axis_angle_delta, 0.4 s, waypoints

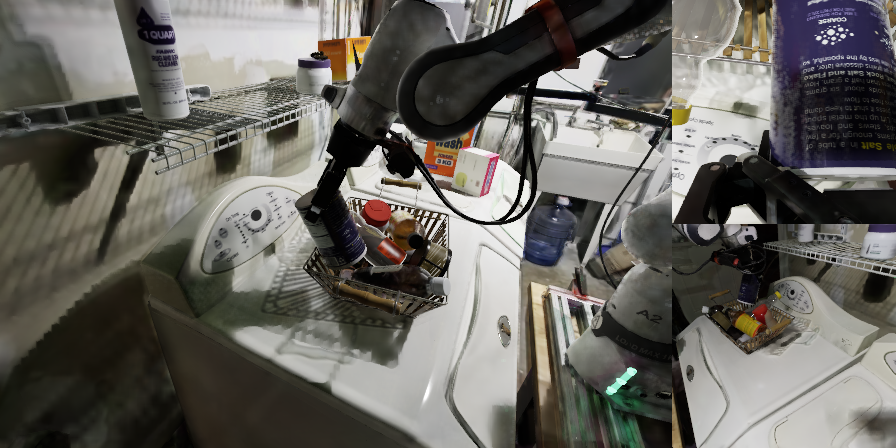R 589 169 186, 37 15 -92, -30 95 4, 84. Camera 345 629 467, 34 -79 -51, -90 -43 6

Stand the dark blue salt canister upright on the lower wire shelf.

position: 3.2 -3.2 18.4; rotation: -0.02 -0.75 -0.67 24.8; gripper: 4.4
